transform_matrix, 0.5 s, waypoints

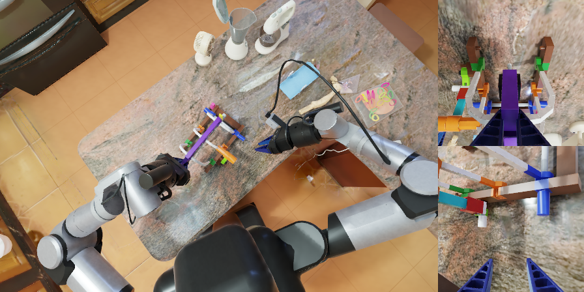R 289 -289 97, 26 67 -70, 44 -72 -53, 34. L 345 -7 175, 15 -30 -94, 90 44 1, 14. Camera 223 -84 960, 15 -7 -99, -43 -90 0
right matrix: 0.859 0.444 0.256 0.289 0.174 -0.722 0.669 -0.289 0.482 -0.530 -0.698 0.097; gripper: 0.034
left matrix: -0.410 0.899 0.153 0.345 0.846 0.437 -0.304 -0.007 -0.340 0.005 -0.940 0.175; gripper: 0.014

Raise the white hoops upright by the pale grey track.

right matrix: 0.856 0.450 0.256 0.289 0.179 -0.722 0.669 -0.289 0.485 -0.526 -0.698 0.097
left matrix: -0.418 0.894 0.159 0.349 0.840 0.447 -0.306 -0.020 -0.345 0.006 -0.939 0.179; gripper: 0.000
